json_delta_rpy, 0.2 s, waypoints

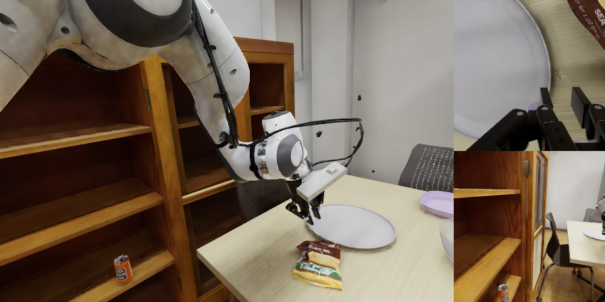R 631 -372 89, 21 -26 -94, -63 70 -34, 27. Camera -13 -340 466, 92 32 -23, 30 -95 -10

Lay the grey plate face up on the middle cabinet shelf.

{"arm": {"position": {"x": 2.8, "y": -2.8, "z": -8.3}, "rotation": {"roll": -0.1, "pitch": -0.2, "yaw": 0.1}, "grip": 0.29}}
